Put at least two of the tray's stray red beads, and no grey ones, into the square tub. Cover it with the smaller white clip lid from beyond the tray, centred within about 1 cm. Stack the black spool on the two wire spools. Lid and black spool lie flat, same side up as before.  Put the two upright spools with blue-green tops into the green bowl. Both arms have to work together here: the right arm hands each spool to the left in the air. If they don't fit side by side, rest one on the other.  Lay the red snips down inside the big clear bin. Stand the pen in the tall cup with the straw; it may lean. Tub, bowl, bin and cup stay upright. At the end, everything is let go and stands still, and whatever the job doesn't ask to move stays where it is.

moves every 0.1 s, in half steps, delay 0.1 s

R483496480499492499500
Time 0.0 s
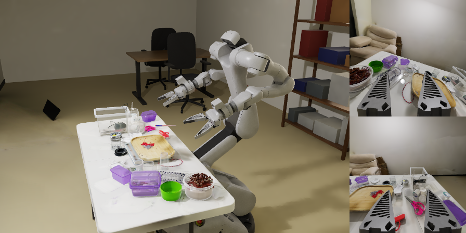C520 R473661766413540471469500595119e629617797 L513659640412538471460471587119e662616708

R465494461499484499500
R451486447499478499500
R448482444497476497500
R445478441496476499500
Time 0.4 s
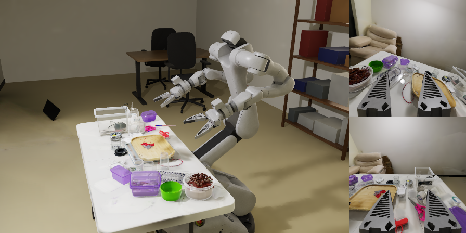C520 R465661758419543460456502590119e616632800 L513659640412538471460471587119e662616708

R444478440497476500500
R444482443499478499500
R444482443499476499500
R444480443499476499500e350550528
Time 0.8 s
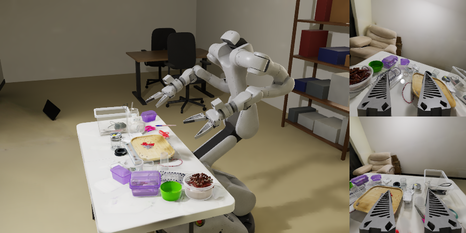C520 R456659746428544446442505581119e590648803 L513659640412538471460471587119e662616708

R444480446500478497500
R444480449504476496500
R447478446506474494500
R451478450507476493500
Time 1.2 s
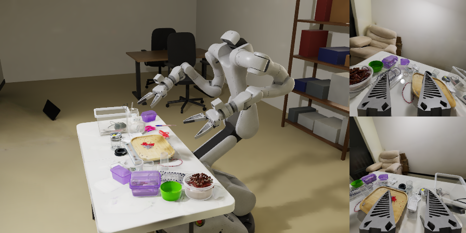C520 R446657735441548435429507570119e561653808 L513659640412538471460471587119e662616708

R458478457514476488500
R464476460521476484500e302396598
R474480486534480483500e301352613
R485478507544486481500e305314606
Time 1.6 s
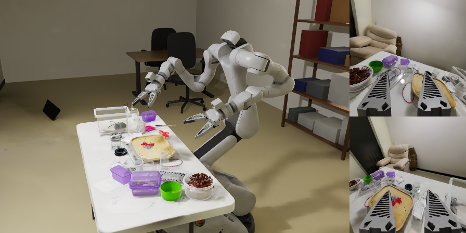C520 R444655725457558431420510559119e533644817 L513659640412538471460471587119e662616708

R499478535552494478500e322292592
R508476558558500478500e339272577
R513472579562508479500e358262560
R511464600566514481500e373270536
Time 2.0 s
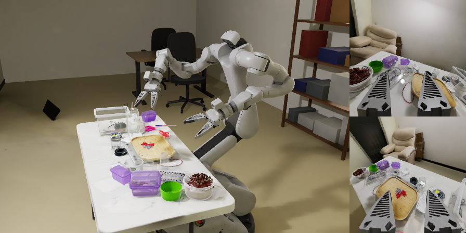C520 R452656720471575441415508551119e511623825 L513659640412538471460471587119e662616708

R507456616566520483500e393282513
R506446617565522485500e411262506
R493444599548520491500e442306508
R499444593548520491500e455300498
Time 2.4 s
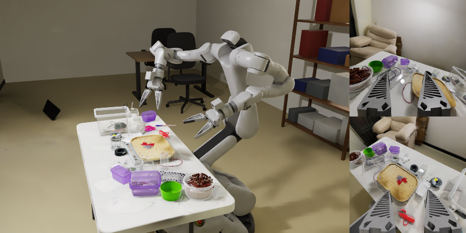C520 R458657728479590463416502553119e497600826 L513659640412538471460471587119e662616708

R501442585547520492500e466292489
R503442572542516494500e473306479
R494446558533514498500e486340483
R488446550527512501500e490364479
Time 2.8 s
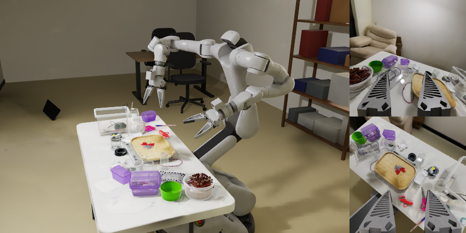C520 R463656737486597483418498558119e492579824 L513659640412538471460471587119e662616708

R483448529518508504500e494396477
R483458503510502507500
R499480499509500503500
R506492503508500497500
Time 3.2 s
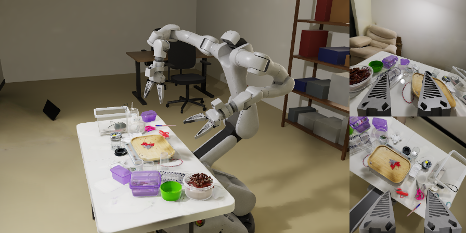C520 R463650742485599494420492560119e490563820 L513659640412538471460471587119e662616708

R506494503508500497500
R506496506510500498500e500450477
R504494504507500498500e504448482
R494486494
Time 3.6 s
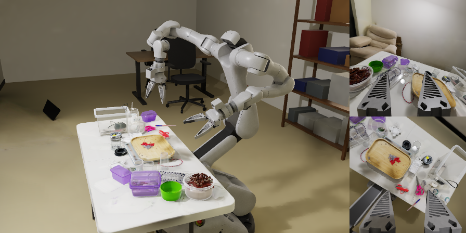C520 R465650743489599500420491559119e489557816 L513659640412538471460471587119e662616708

R493490496
R496496499
hold
hold
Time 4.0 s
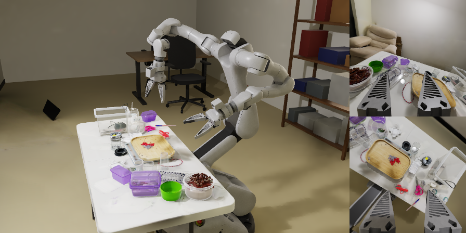C520 R464649743488599500420490559119e489555815 L513659640412538471460471587119e662616708

hold
R498526484500498500480
R501552470500494497480
R508566463501492493492
R509568464501492493482e480506455
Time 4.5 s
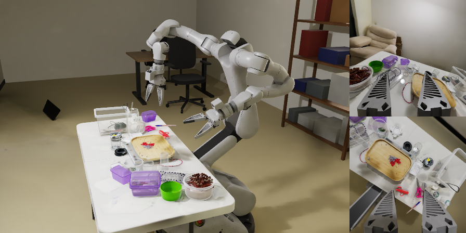C520 R464656738489599500418491557097e487557811 L513659640412538471460471587119e662616708

R509570464501494493481e482502455
R505560463501492496492
R505562463501492496482
R509566462501492493481
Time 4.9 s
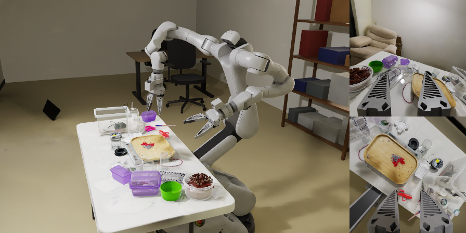C520 R464669731492600500415493553067e483561802 L513659640412538471460471587119e662616708

R508566463501494493491
R509568464501492493481
R511568466501492493480
R514564469501492493491e491534458
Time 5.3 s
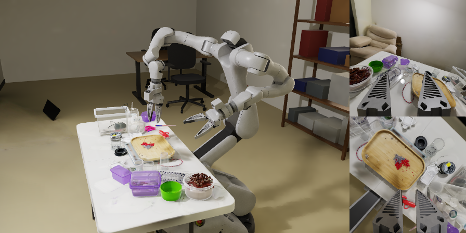C520 R464681724496600500413496549035e480568794 L513659640412538471460471587119e662616708

R512542481501494496500e495518470
R508532483500496497481
R504532482500498497481
R505532483500498497491
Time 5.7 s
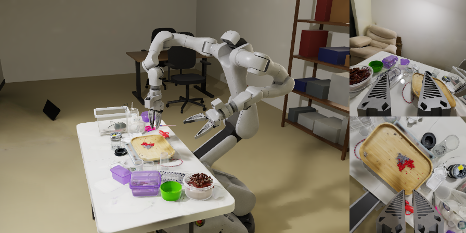C520 R465689720498600500411498546014e479573788 L513659640412538471460471587119e662616708

R504526484
R505520486500498497500
R504516487
R506514491501496499500
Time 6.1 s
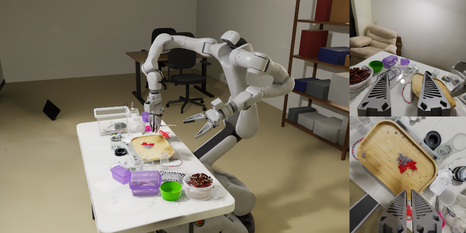C520 R465693717499600500411499545014e479576785 L513659640412538471460471587119e662616708

R506514494
R504512493e500496489
R504512493e500494489
R498506493499498499500
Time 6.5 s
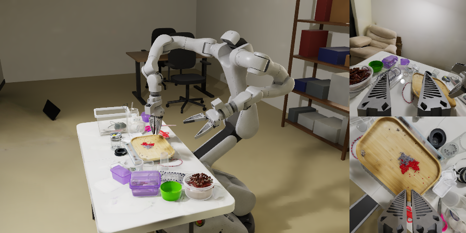C520 R466696717500600501410499543014e478577783 L513659640412538471460471587119e662616708

R497502494
hold
hold
R504502499
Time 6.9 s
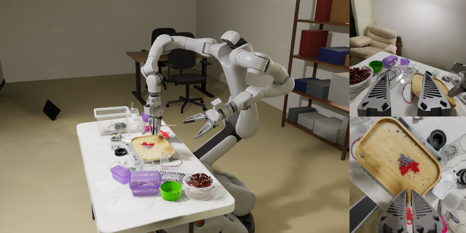C520 R466696716500600500410500543014e478577782 L513659640412538471460471587119e662616708

R504502499
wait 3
R501504501
R501510501
R500512500
R501514499
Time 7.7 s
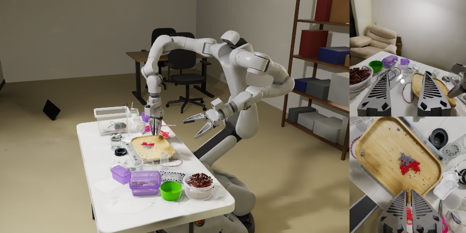C520 R466697716500600501409500543014e478578782 L513659640412538471460471587119e662616708

R501514499
R501514499
R501514499
R500512500
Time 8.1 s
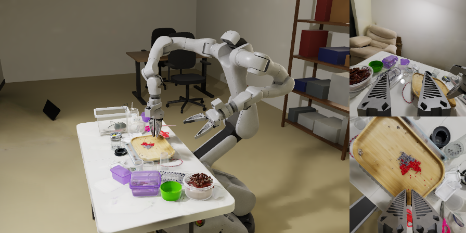C520 R466700716500600500409500542014e479579782 L513659640412538471460471587119e662616708

R500514500
R500514500
R501512501
R500508500
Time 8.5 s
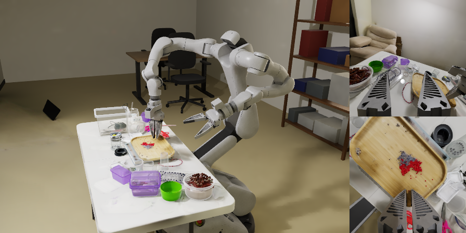C520 R466702716500600500409500542014e479581782 L513659640412538471460471587119e662616708

R500508500
R499506501
R499506501
R500506500
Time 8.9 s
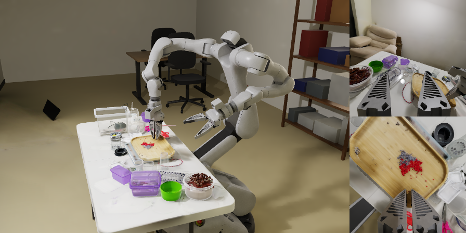C520 R466702716500600500409500542014e479581782 L513659640412538471460471587119e662616708

R500506500
R500506500
R499508501
R499508501
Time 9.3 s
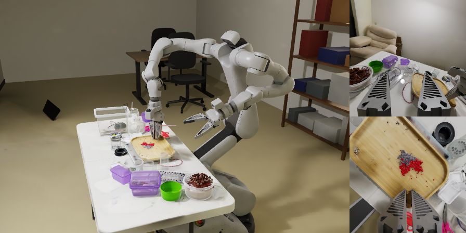C520 R466703716500600500409500542014e479581781 L513659640412538471460471587119e662616708

R500506500e500494497
R500506500e500494497
R500500500
hold
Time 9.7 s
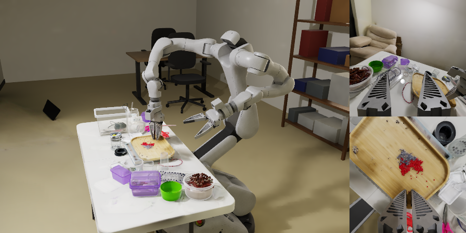C520 R467704716501600501409500542014e479581781 L513659640412538471460471587119e662616708

R500498500
R500498500
hold
R499500501
R499502501
R499502501500500500485
R500502500500500500485
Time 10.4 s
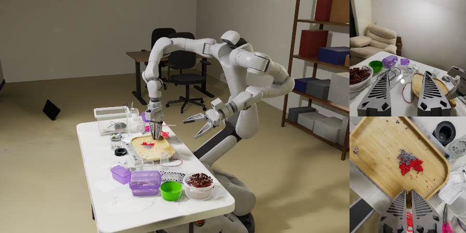C520 R467704716501600501409500542003e479581781 L513659640412538471460471587119e662616708

hold
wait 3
R499488501
R499476501
R500458500
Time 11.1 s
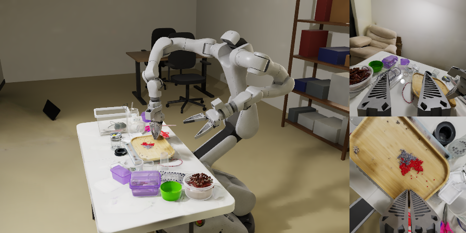C520 R467702716501600500409500542002e479579781 L513659640412538471460471587119e662616708

R499446501
R497462500
R496484499
R500496500
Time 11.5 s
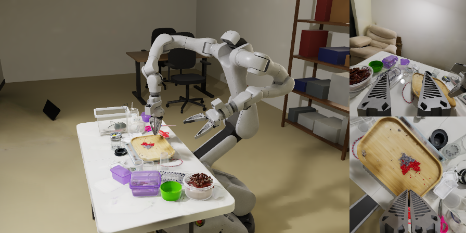C520 R466696716500600501409500542002e478575782 L513659640412538471460471587119e662616708

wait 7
R500488472494502503498
R496478443487502507498
R495476434483502509498
R498488431485502507498
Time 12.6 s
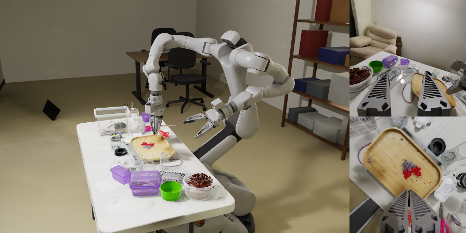C520 R466692708497600494410500543002e479575781 L513659640412538471460471587119e662616708

R496496427487504507498
R497502425489504506498
R499504426489502506498e501530476
R500506425486502506498e502534477
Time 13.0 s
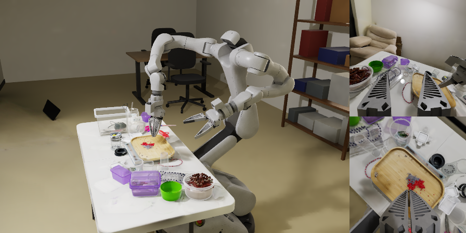C520 R465690693492599485411499546002e479576778 L513659640412538471460471587119e662616708

R500510431487502504498
R499508429489502506498
R497504422487502507498
R499506424487502507498
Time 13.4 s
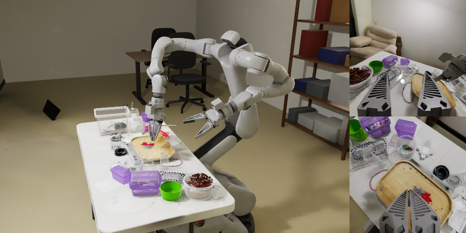C520 R464691678487596477412500547002e479581773 L513659640412538471460471587119e662616708

R499504426487502507498
R499504426487502507498e509538470
R499504424487502507498e512542467
R502512426489502506498
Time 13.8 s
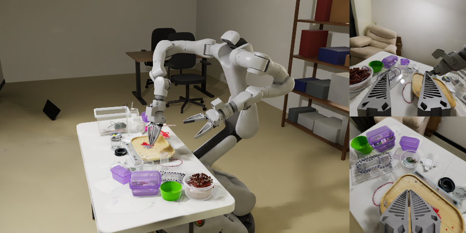C520 R463691664482593468413499549002e481586767 L513659640412538471460471587119e662616708

R502508424489502506498
R503504445492502503498
R502516446492500503498
R496528438493500504498
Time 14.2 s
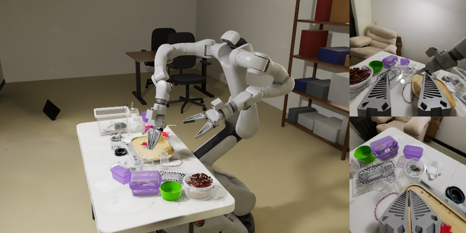C520 R462692652478590463414500550002e484591760 L513659640412538471460471587119e662616708

R502532435494500503498e529546450
R506524456e522536466
R510534476
R504538482
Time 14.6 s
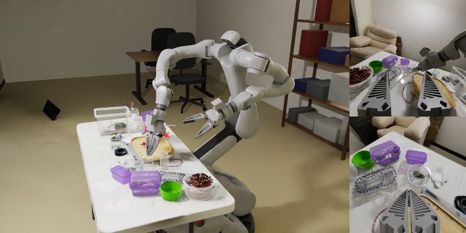C520 R461696642476589460414500551002e488597754 L513659640412538471460471587119e662616708

R504536484
R504530487
R504526490
R504522493
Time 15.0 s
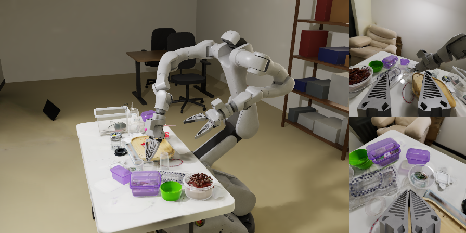C520 R460701639476589460414500551002e490600750 L513659640412538471460471587119e662616708

R504520493
R504518493
R506518494
R504516496
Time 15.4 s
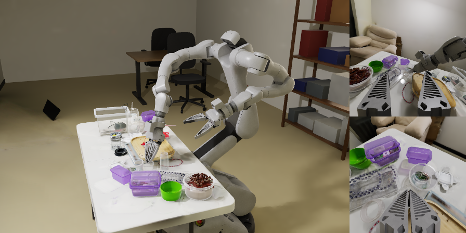C520 R460704638476589460414500551002e492601748 L513659640412538471460471587119e662616708

R504516496
R504512499
R506508500
R504506501
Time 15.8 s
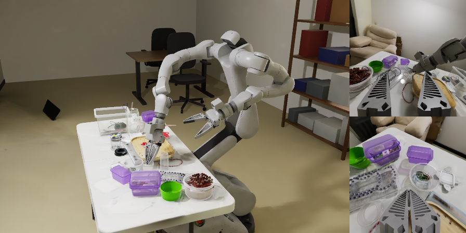C520 R460705637476589460414500551002e493602747 L513659640412538471460471587119e662616708

R504506501
R503506500
R504504499
hold
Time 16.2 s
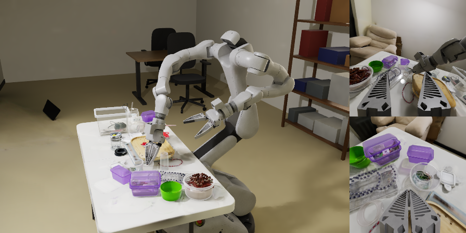C520 R460706637477589460414500550002e493602747 L513659640412538471460471587119e662616708

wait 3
R500500500500500500514
R500500500500500500508
R500500500500500500506
hold
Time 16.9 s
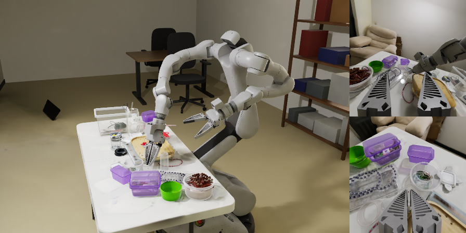C520 R460706637477589460414500550010e493603747 L513659640412538471460471587119e662616708

hold
hold
R501482504
R503462508
R498438531501502499500
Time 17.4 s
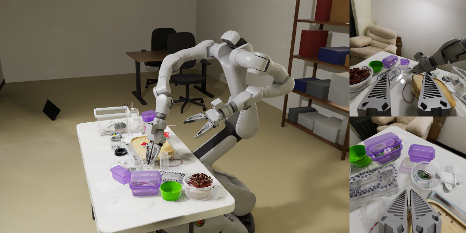C520 R462704638477589461413500550010e491600749 L513659640412538471460471587119e662616708

R494424552506500497500
R481446568510500496500
R476472571510500496500e477484541
R478488574510500496500e482494541
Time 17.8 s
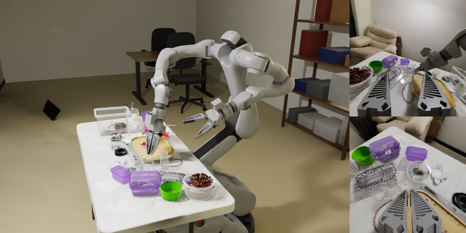C520 R461693650480592465413500549010e486594756 L513659640412538471460471587119e662616708

R481500577511500494500
R481502577513498493500
R483500572513498493500
R483498572511500494500
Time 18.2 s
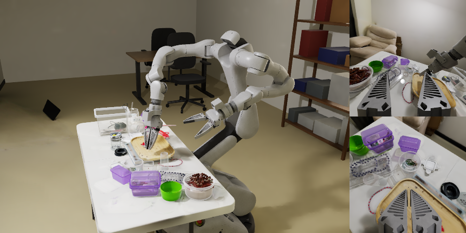C520 R458695665485595474412499547010e483592762 L513659640412538471460471587119e662616708

R483498572510500493500e491498530
R483498572510498493500e492500528
R484502574511498494500
R484504574511500494500
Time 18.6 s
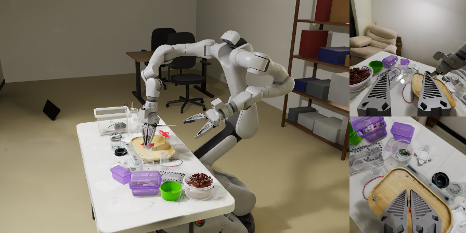C520 R456695680490598481411500546010e481591767 L513659640412538471460471587119e662616708

R483500572511500494505
R481498574511498494505
R480498572511498494500
R480498572511500494500
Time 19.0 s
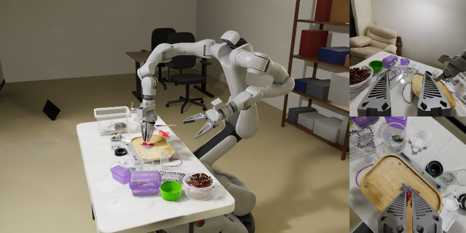C520 R453696694495599489410500544013e480589771 L513659640412538471460471587119e662616708

R487496543507500496500
R488496538506500497500
R489498543506500497500e496470507
R488498544508500497500e496466507
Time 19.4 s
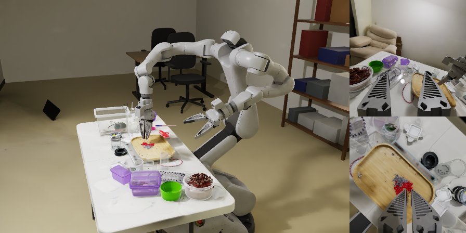C520 R452698706498600496410500544013e480587773 L513659640412538471460471587119e662616708

R486486512
R492490509
R493498521501500499500
R492498523503500497500e497474500
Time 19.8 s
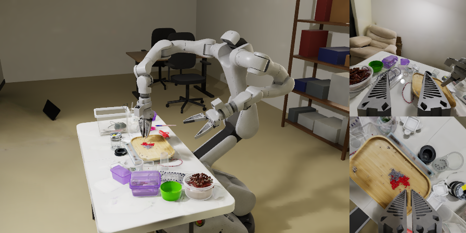C520 R450696709499600497410500543013e479583774 L513659640412538471460471587119e662616708

R493496518e499468496
R490486499499500501500
R493490499500500500500
R499496504
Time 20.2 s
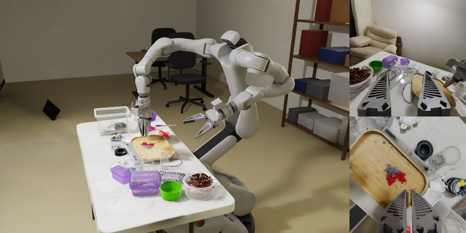C520 R450696712500600499410501543013e479580774 L513659640412538471460471587119e662616708

R496496510
R495498511503500500500e500476494
R493496507e500476492
R494488486
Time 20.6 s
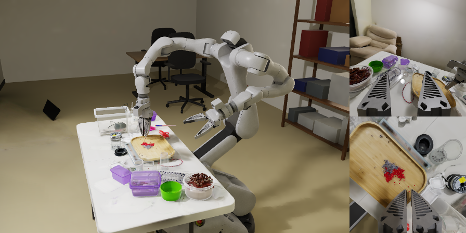C520 R449697716500600502410499543013e479579774 L513659640412538471460471587119e662616708

R498492487
R498494490
R500496492
R500496492
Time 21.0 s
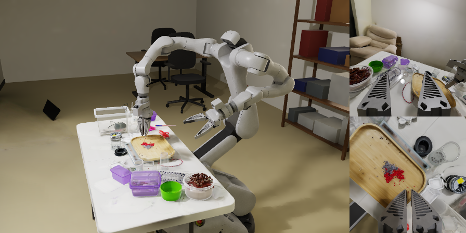C520 R449697715500600502410499543013e479578773 L513659640412538471460471587119e662616708

R498496493
R499498496
hold
hold
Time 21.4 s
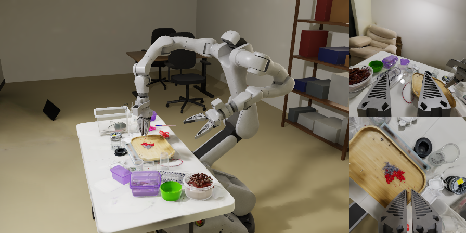C520 R449696715500600501410500543013e479578773 L513659640412538471460471587119e662616708

hold
R501504499
R501508499
R501512499
R500516500
R501518501e501494493
R500518503e501492493
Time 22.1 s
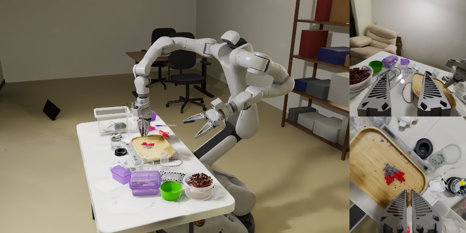C520 R449699714501600501410500544013e479578772 L513659640412538471460471587119e662616708

R499510496
R500510497
R500514503
R501516504
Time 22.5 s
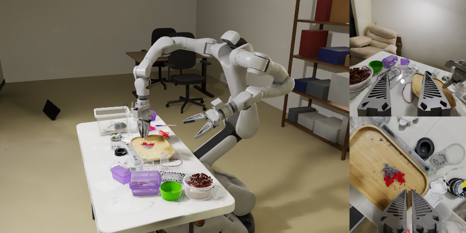C520 R449700713500600500410500543013e479578771 L513659640412538471460471587119e662616708

R502518507
R500516508
R499512507
R500510506e501494496
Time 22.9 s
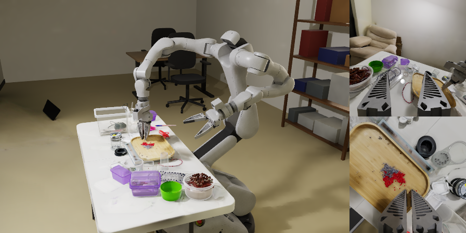C520 R449702713500600500410500543013e480579771 L513659640412538471460471587119e662616708

R500508506e500492497
R500502500
R500504500
R500506503
